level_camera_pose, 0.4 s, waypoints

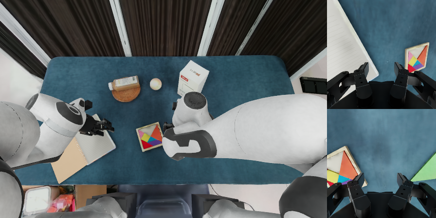R 64 801 224, -10 99 -4, 99 10 -10, 68. L -260 780 224, 44 90 -2, 89 -43 19, 54. Camera 856, 0 92 40, 100 0 0
R516700306490599496599510490068 L435695306544590498589457519054

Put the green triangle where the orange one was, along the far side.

R542700302498600500587502451068 L435695306544590498588457519054
